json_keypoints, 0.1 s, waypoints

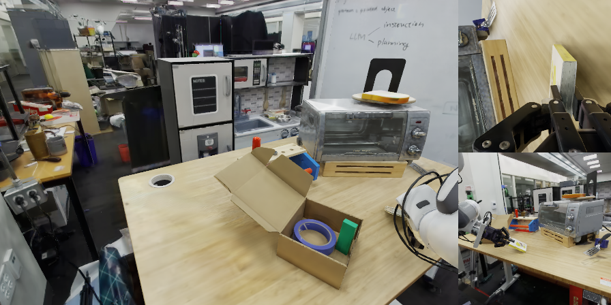R 419 -29 52, 44 -74 -50, -26 43 -87, 12. Camera 266 634 475, 76 -47 -44, -52 -85 0
{"arm": {"points": [365.8, 60.2, 112.0, 423.2, -36.1, 66.2, 414.7, -22.2, 38.0]}}

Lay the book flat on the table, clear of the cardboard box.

{"arm": {"points": [365.7, 59.9, 112.3, 422.2, -34.6, 62.9, 415.7, -23.9, 41.3]}}
